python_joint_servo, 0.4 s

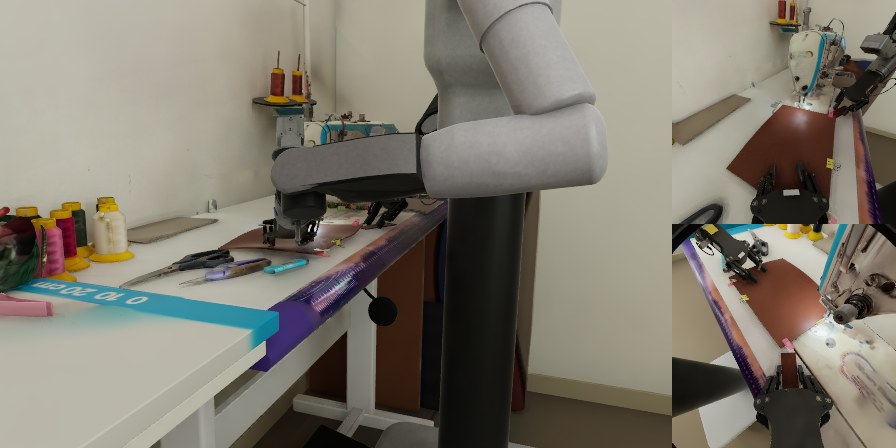R joints 65 80 -129 -128 47 4 -13, 235 -132 11, 39 56 -73, 83 -56 1, 30. L joints 29 22 -6 -108 2 5 -58, 312 134 17, 44 -75 -49, -86 -50 -1, 44. Camera -122 987 224, 37 -91 -19, -93 -37 0
right.servo_j([1.143, 1.399, -2.260, -2.241, 0.816, 0.071, -0.226])
right.gripper.move(0.030)
left.servo_j([0.506, 0.385, -0.103, -1.885, 0.042, 0.087, -1.014])
left.gripper.move(0.044)

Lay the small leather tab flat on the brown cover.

right.servo_j([1.154, 1.491, -2.269, -2.278, 0.774, 0.081, -0.171])
right.gripper.move(0.026)
left.servo_j([0.508, 0.388, -0.101, -1.883, 0.044, 0.094, -1.016])
